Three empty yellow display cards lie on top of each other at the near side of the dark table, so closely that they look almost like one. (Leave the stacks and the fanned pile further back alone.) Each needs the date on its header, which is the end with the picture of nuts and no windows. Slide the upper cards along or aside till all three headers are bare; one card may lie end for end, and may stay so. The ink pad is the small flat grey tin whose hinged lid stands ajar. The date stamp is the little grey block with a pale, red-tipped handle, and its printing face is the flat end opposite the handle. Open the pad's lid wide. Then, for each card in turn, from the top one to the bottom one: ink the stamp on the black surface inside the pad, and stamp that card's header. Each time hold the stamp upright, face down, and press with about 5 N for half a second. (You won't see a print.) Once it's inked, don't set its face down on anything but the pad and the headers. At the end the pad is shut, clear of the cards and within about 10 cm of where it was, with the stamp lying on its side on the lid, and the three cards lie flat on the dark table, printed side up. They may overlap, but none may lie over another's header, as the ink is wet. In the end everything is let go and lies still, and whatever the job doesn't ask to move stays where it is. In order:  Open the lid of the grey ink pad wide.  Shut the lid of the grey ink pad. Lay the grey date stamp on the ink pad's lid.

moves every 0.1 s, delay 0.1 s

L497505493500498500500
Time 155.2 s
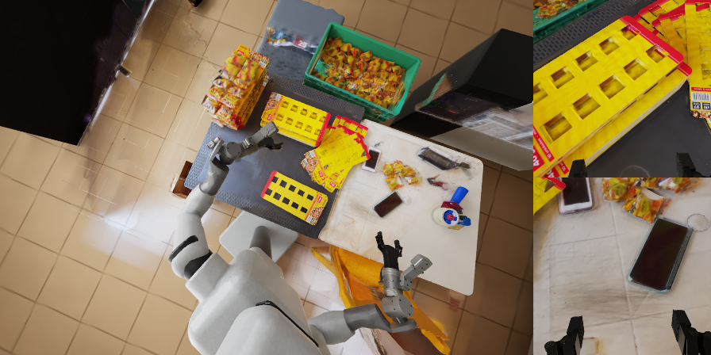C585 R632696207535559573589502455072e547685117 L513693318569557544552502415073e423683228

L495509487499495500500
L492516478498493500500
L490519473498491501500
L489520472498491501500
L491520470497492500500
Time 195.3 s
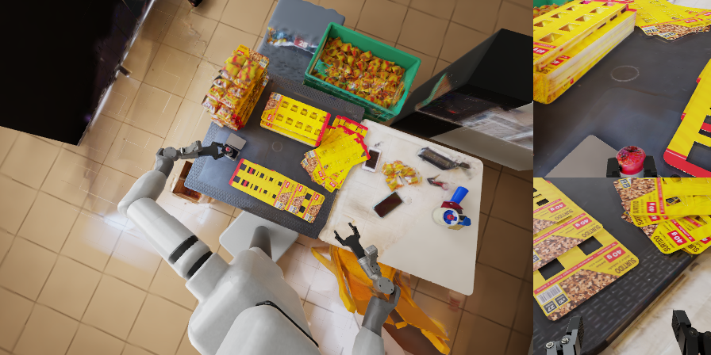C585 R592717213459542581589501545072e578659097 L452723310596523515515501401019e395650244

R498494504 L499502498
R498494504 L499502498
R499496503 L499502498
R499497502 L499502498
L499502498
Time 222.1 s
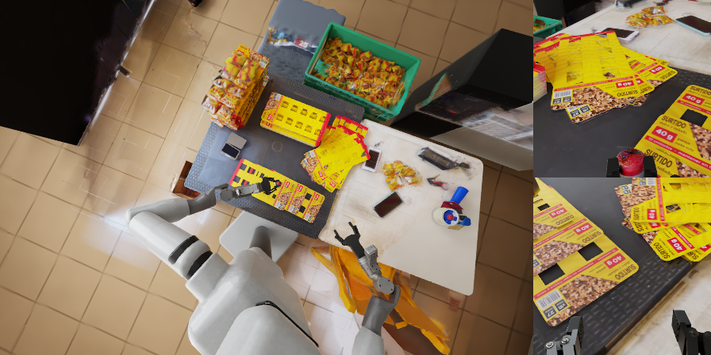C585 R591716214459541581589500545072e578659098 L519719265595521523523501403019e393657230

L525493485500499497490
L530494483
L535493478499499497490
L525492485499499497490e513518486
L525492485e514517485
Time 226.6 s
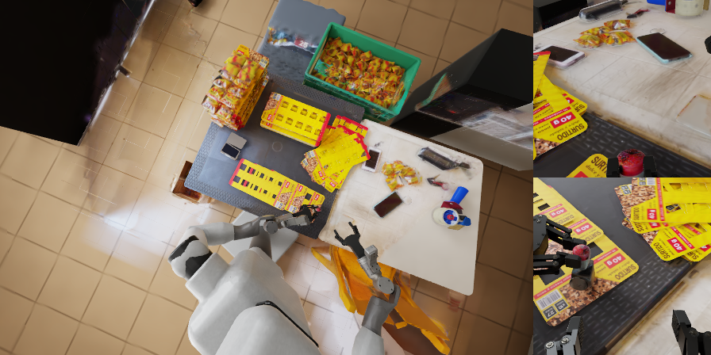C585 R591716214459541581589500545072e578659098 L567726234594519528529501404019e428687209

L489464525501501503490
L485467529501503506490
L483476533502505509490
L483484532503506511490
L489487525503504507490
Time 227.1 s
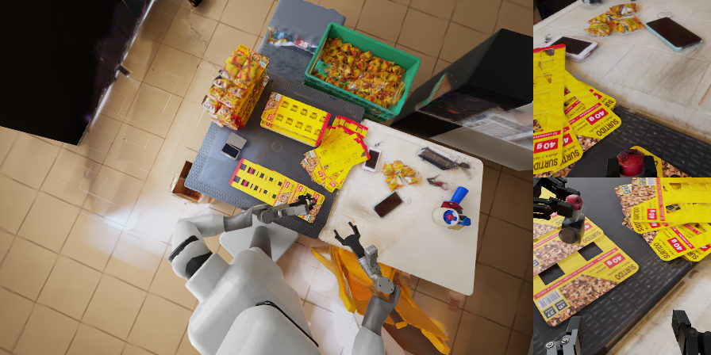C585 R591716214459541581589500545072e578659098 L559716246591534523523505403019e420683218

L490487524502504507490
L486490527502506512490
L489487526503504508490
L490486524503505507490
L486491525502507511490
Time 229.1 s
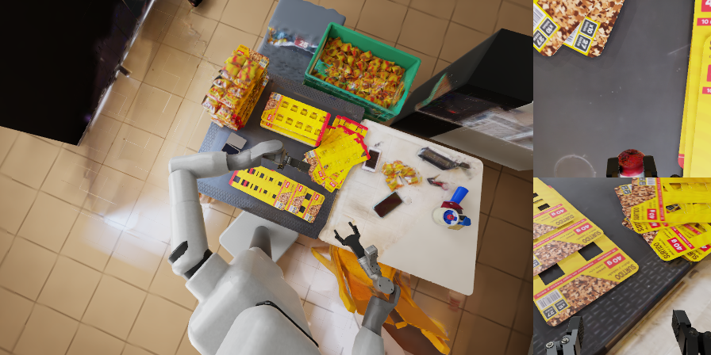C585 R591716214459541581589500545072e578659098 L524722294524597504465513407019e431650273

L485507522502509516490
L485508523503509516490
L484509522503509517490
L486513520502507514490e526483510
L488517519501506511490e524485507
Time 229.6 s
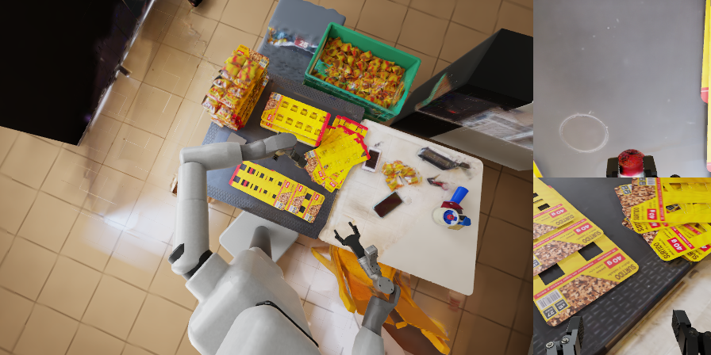C585 R591716214459541581589500545072e578659098 L514729305493600506449502414019e444644279

L490522517502504507490
L494526510501502503490
L497524503
L498519500e508500500
L501511498e507495502
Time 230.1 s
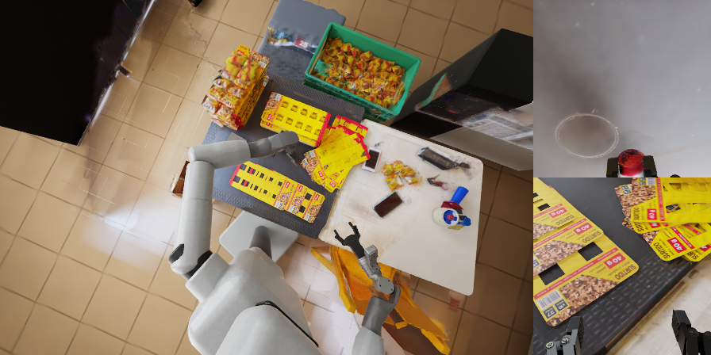C585 R591716214459541581589500545072e578659098 L510740311487599508447500415019e450643280

L500504500
L502501499
L503500498
L503500498499501500524
L502500498499501500524
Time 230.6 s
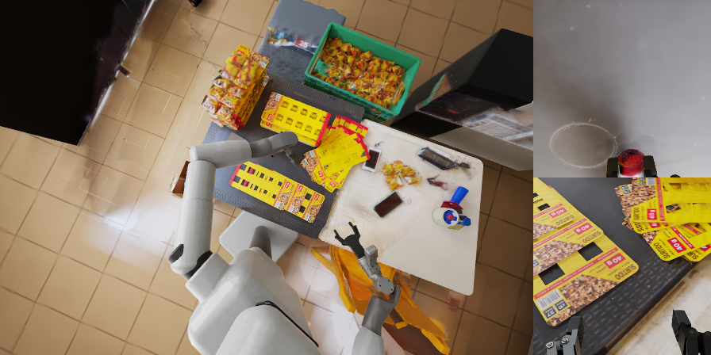C585 R591716214459541581589500545072e578659098 L510741312486599509447500415021e451642280

L502500498499502499520
L502500498499501499505
hold
hold
hold
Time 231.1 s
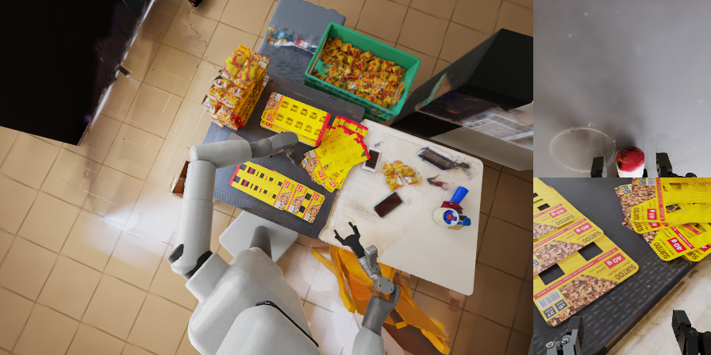C585 R591716214459541581589500545072e578659098 L510741311487599508446500416041e451641280

L500497500
L500495500
L500483501
L499473501501500500500e494479506
L495470504505498499500e487476506
L490472505508496498500
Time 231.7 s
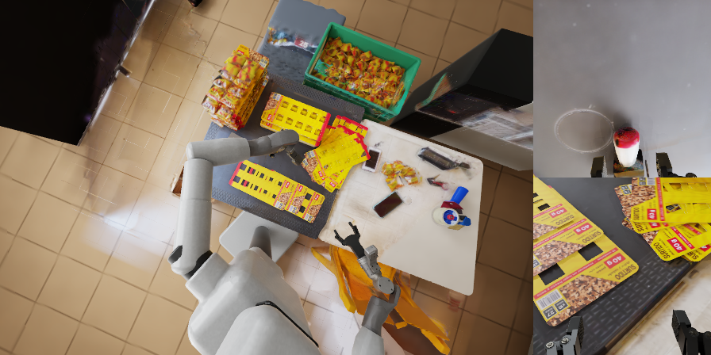C585 R591716214459541581589500545072e578659098 L510734311487599509447501415041e449638281

L483484504511493497500
L479494505514491496500
L476500502514490495500
L476501502514490495500
L475501501514490496500
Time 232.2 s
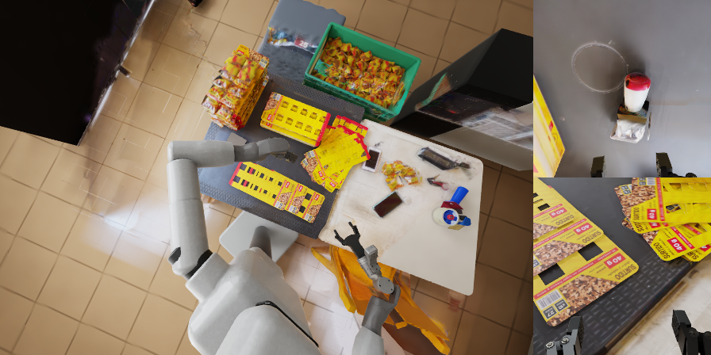C585 R591716214459541581589500545072e578659098 L501727315491595531462525411041e436635280

L474501503512492494500
L485501499508493498500
L485500500511491500500e522455516
L480493509518489500500e516467511
L465492515522485499500e498487502
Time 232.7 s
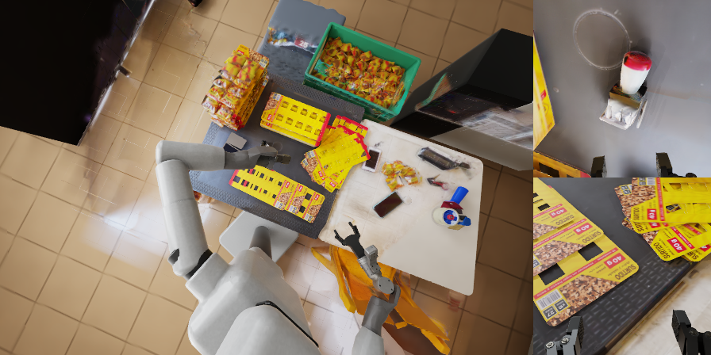C585 R591716214459541581589500545072e578659098 L494729315495589545476543413041e429632279

L458493513523484498500e488502496
L456495510523483497500
L459499506521484497500e487513493
L469501501514488498500
L478503501513491498500
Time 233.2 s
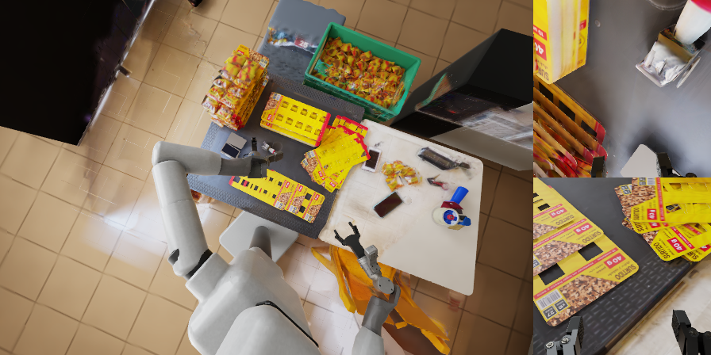C585 R591716214459541581589500545072e578659098 L482727320488574566495566425041e427633278

L487506500512492497500e508509501
L492507498508494498500e511506503
L497506499507496499500
L499507500507495498500
L499510498506495498500
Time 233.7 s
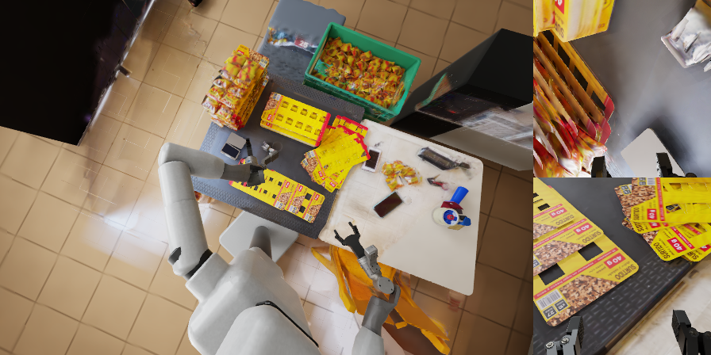C585 R591716214459541581589500545072e578659098 L476729320482561577509579439041e434634279

L499508499506496499500
L502501504507497500500e573465516
L502495510509498500500e563475507
L501495509506500500500
L501498503
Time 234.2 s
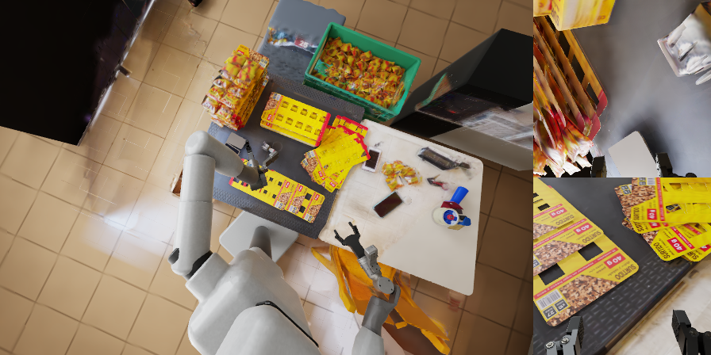C585 R591716214459541581589500545072e578659098 L476732320478556580515583446041e454627284

L500500501
hold
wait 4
L500502503
L499504506501501501500
L497507509e487513499
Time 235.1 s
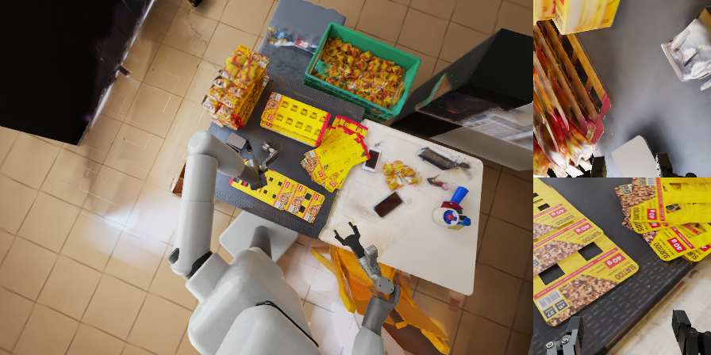C585 R591716214459541581589500545072e578659098 L476732321479554581514584448041e455628283

L496509509e482516498
L493509507500499500500
L496507505
L497506505e488512497
L498506505e484515497
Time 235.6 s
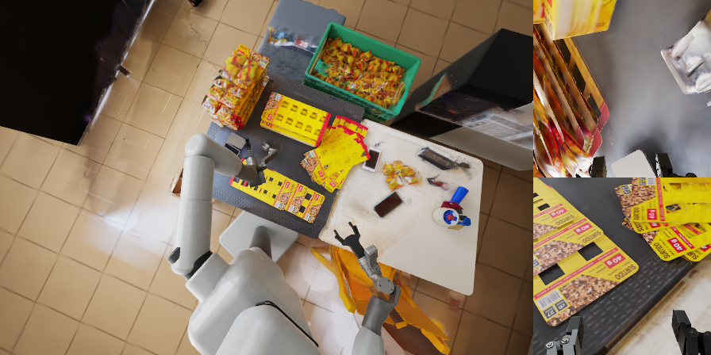C585 R591716214459541581589500545072e578659098 L476736325480553582512585448041e452632283

L496505502
L498505500
L500505500
L501504500e491511496
L501504499e489511496
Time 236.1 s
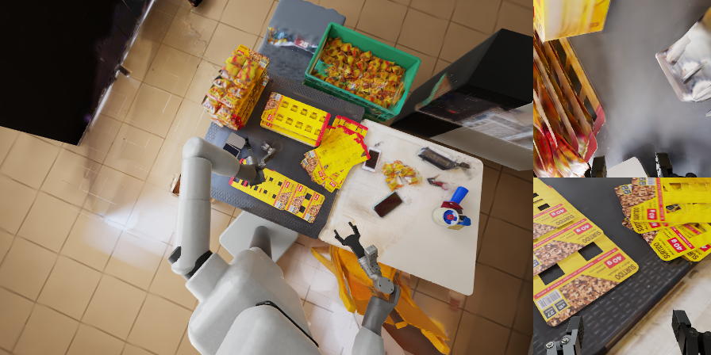C585 R591716214459541581589500545072e578659098 L475738326480553582512585448041e448636282

L497504498
L497503498
L497503498
L497503498
L497503498
L497503498
L497503498
L497503498
L497503498
L497503498
L497503498
L497503498
L497503498
L496503499
L495502501
L491502503
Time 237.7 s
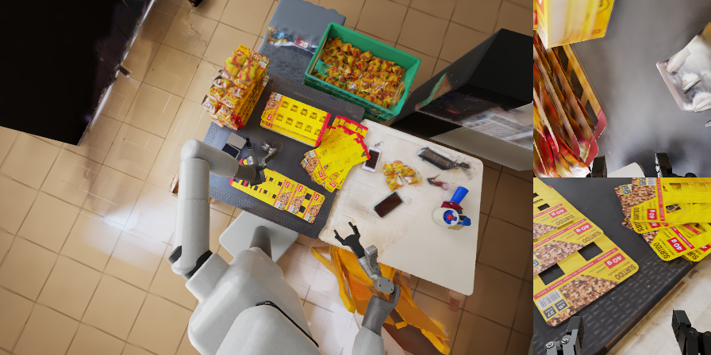C585 R591716214459541581589500545072e578659098 L475738327480553582513585449041e445638281

L489502505
L489502504e487503498
L491502503e488504497
L493499501
L496497500
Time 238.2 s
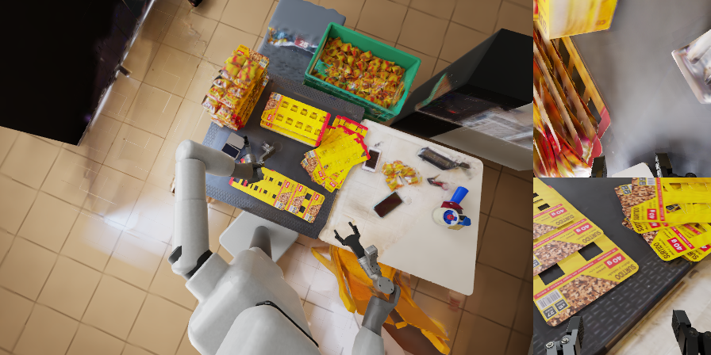C585 R591716214459541581589500545072e578659098 L472738329480553582513585448041e442638281

L498492499
L500487500
L498484498498500499500
L497482495497500499500
L495483492497500498500
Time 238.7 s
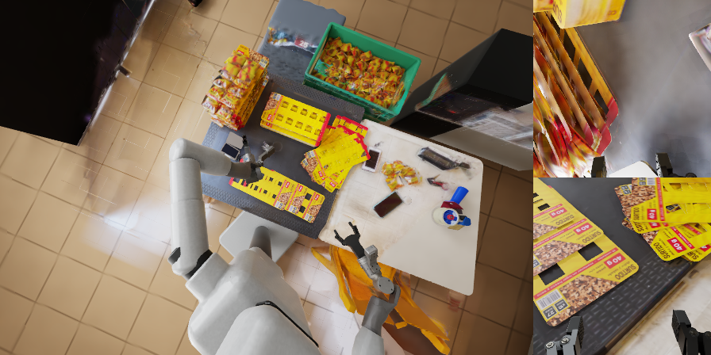C585 R591716214459541581589500545072e578659098 L471733327480556581513583446041e437634281

L493485490496499498500
L492489490496499499500
L494491491e483495496
L496499500e490500497
L497506509
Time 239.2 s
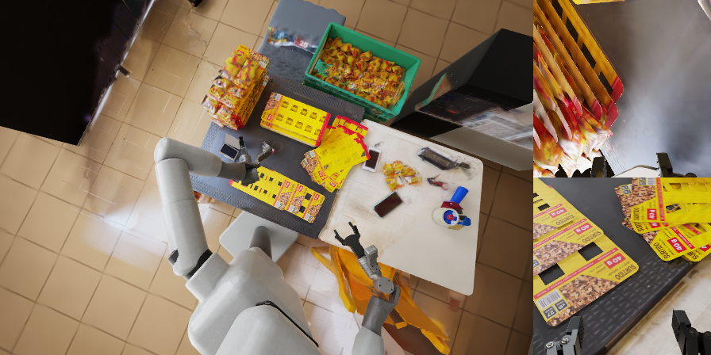C585 R591716214459541581589500545072e578659098 L468728324481560578515580442041e429630280

L495503505498500500500
L495497496497501499500
L491495488495501498500
L488496482492502498500
L487501478492502498500
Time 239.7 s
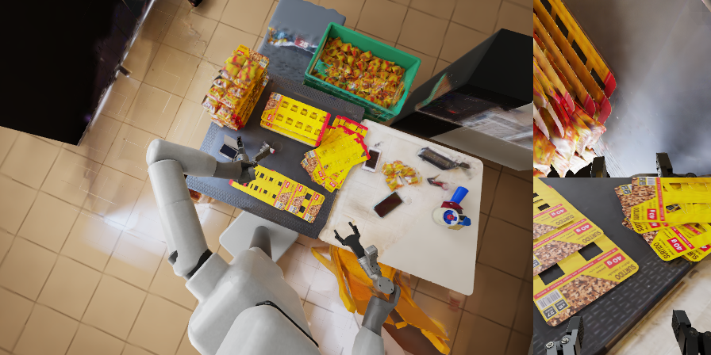C585 R591716214459541581589500545072e578659098 L465729321484566573515575435041e424628278

L487506477492502498500
L487511479492502499500
L486512484493502499500
L487512489495501499500e484501491
L487510494496501499500e486501491
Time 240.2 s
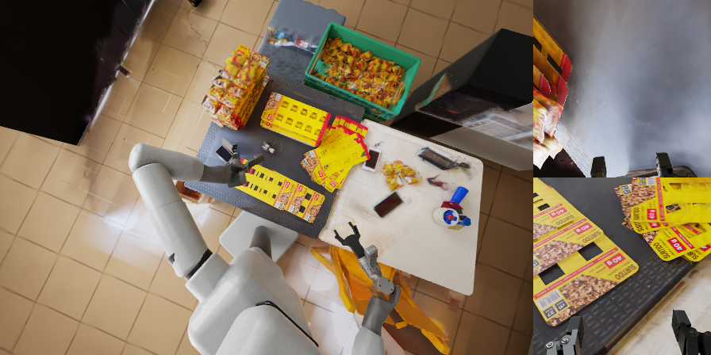C585 R591716214459541581589500545072e578659098 L459733312489575565514566426041e415625274

L492507497
L494505500
L498502500
hold
L504489499
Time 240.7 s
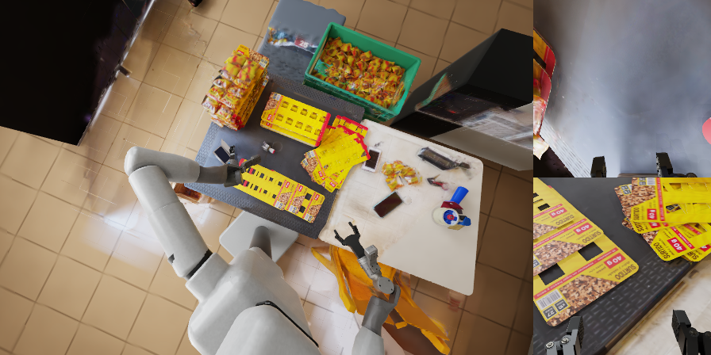C585 R591716214459541581589500545072e578659098 L457736311489576564514564425041e412625272

L507479499
L515473503497502499500
L519474504495505499500
L524481508493509497500
L527491507489512497500
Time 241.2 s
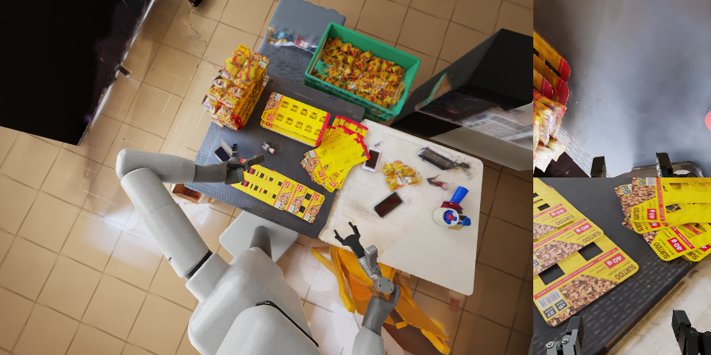C585 R591716214459541581589500545072e578659098 L465727311495582557506557418041e409622270

L525494509488512498505
L525494510489512497505
L524496509489512497506
L523497508488513498500
L525496509488513498505
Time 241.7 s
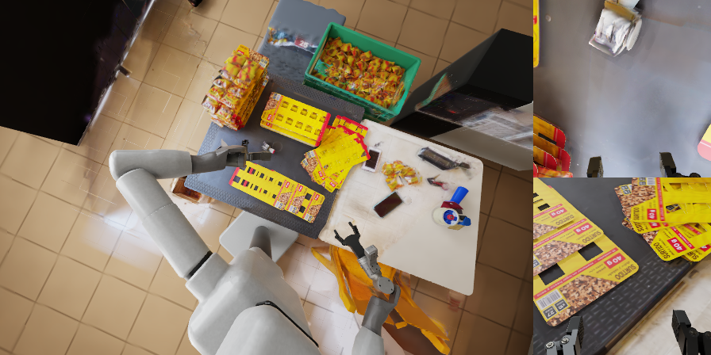C585 R591716214459541581589500545072e578659098 L478726313510593535486536408048e410620270

L525496510489513498500
L525497510489513498505
L525497509488513498500e519501512
L524497510488513498505e522502512
L522498508490511498500
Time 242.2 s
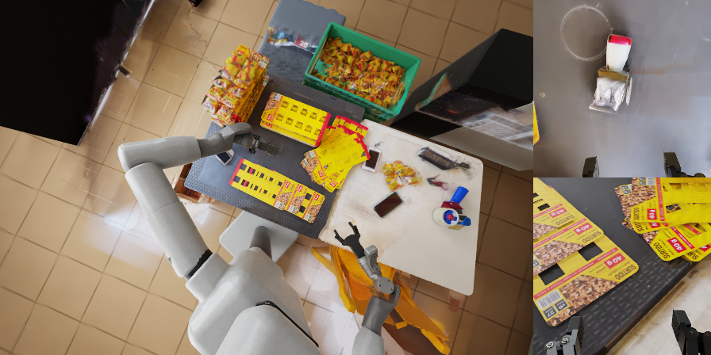C585 R591716214459541581589500545072e578659098 L489725315519598511466517408054e417618275

L515498507494507499500
L513498505495506499500
L512499504494506499500
L511499504495505499500
L509499504496504499500
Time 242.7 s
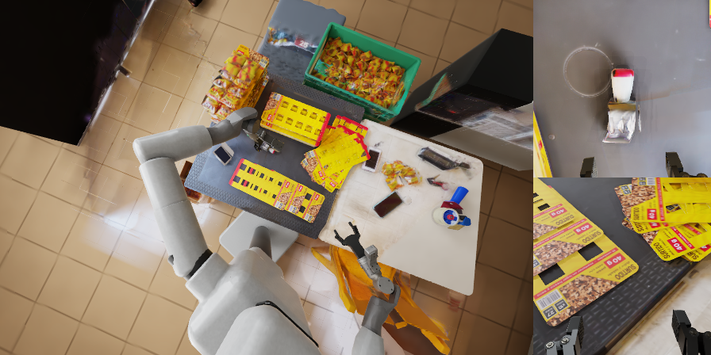C585 R591716214459541581589500545072e578659098 L497725317521598496453506412056e426619280

L509499503496504499500
L506499502
L506499502498502499505
L507499501497503499505
L508499502497503499500
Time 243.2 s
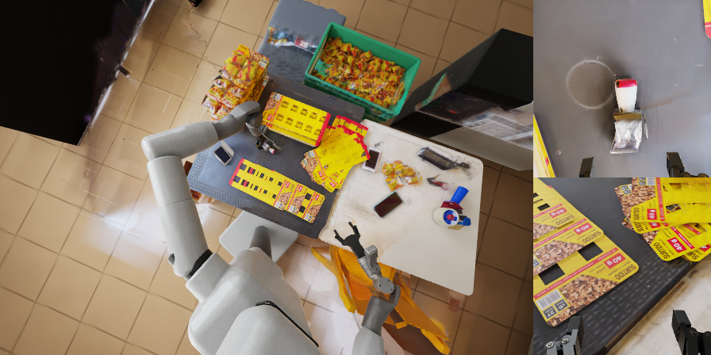C585 R591716214459541581589500545072e578659098 L500724318521597488447501415060e432619281

L505499501
L503499501
L502499500
hold
hold
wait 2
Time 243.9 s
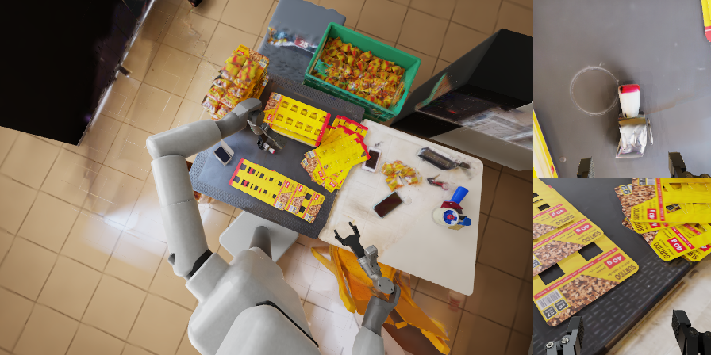C585 R591716214459541581589500545072e578659098 L501724318522597486446500416061e435620282

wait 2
L500509498502499503500
L500517497504498506500
L499527492505499509500
L498534492505499510500
L498530493503500507500
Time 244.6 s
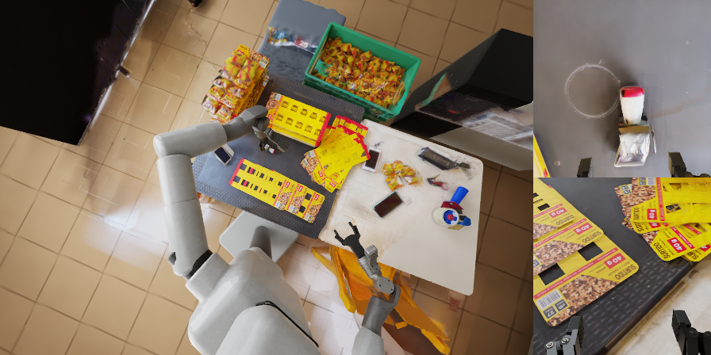C585 R591716214459541581589500545072e578659098 L502732317514599493448501414061e438621283

L498523497501500503500
L497517500
L498514499
L499508500500500501460
L499504500500500500460
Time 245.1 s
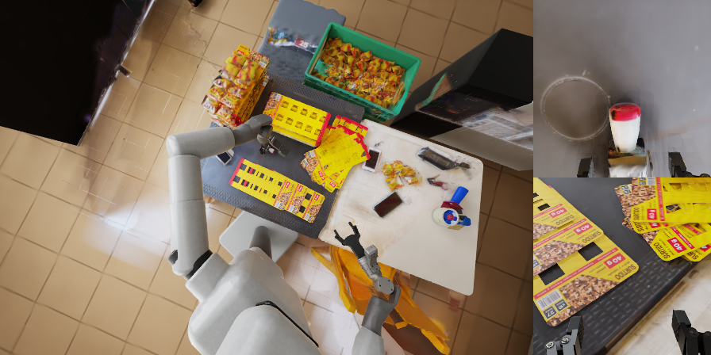C585 R591716214459541581589500545072e578659098 L501742316509599494448500414049e443626283

L500501500500500500460e497504499
L499501500500500500464
L499501500500500500464
L499501500500500500464
hold
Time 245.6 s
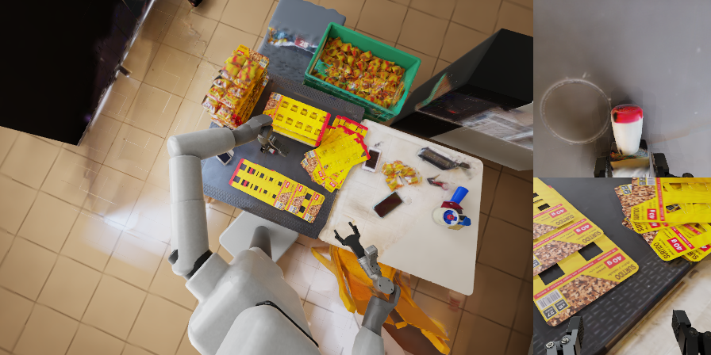C585 R591716214459541581589500545072e578659098 L502742316509599494448500414036e443627283

L499496500
L498492500
L496478500
L493466501501502500490
L483470499501506500490
